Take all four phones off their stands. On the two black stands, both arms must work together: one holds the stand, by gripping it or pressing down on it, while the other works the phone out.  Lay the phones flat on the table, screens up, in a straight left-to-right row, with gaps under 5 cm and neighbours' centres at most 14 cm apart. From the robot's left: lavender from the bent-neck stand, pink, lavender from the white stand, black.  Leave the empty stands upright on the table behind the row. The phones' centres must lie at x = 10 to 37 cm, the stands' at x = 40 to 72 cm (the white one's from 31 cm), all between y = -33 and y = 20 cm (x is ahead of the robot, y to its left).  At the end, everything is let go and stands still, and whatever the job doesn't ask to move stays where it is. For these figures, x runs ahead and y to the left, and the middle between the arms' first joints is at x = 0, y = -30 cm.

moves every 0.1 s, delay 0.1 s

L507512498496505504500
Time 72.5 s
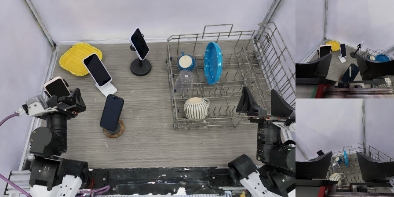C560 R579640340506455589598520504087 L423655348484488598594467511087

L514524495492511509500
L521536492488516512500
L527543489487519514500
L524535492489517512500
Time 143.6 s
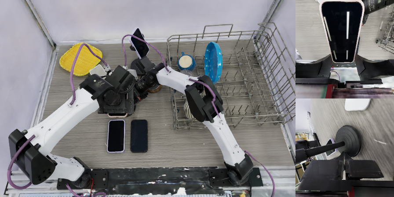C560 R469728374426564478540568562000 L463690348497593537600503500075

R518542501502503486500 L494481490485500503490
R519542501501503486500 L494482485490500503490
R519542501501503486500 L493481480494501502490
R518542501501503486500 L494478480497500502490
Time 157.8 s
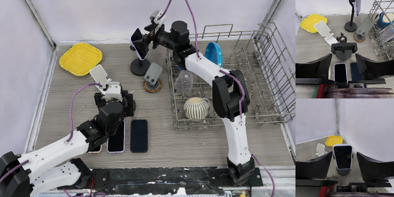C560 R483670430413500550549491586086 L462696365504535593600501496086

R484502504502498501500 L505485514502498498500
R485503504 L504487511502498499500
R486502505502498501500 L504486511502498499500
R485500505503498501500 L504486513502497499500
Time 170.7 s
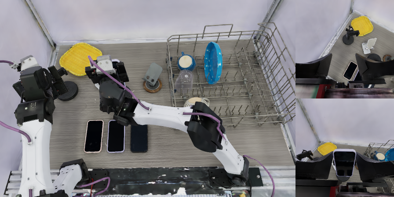C560 R458659383488492599599494511075 L399670360455554571585500553086

R484548497496497490490
R484545497496497490490
R485543497496497491490
R485543497496497490490
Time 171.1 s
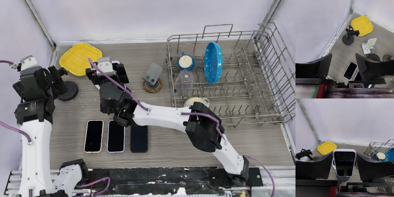C560 R458661383488492599599493511075 L399670360455554571585500553086

R485543497496497490490
R486541497496497491490
R489533497497498492490
R494518498498498495490
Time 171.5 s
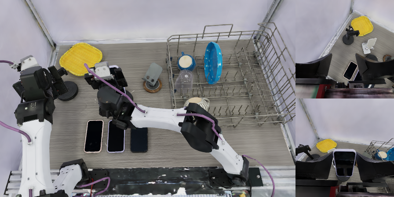C560 R455670382487494599599488512075 L399670360455554571585500553086

R498502500
hold
hold
R499500500499499499514
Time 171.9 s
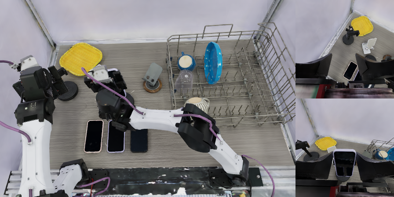C560 R455672382486495599598486513075 L399669360455554571585500553086

R499500500499499499512
R500500500499500499512
hold
hold
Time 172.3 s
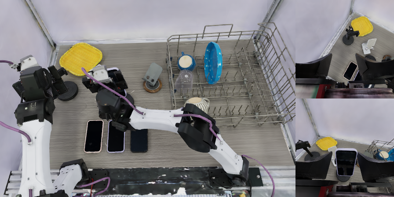C560 R454672382485495599598486514086 L399669360455553572584500554086

hold
hold
R502497491500499499500
R502494483500497499500
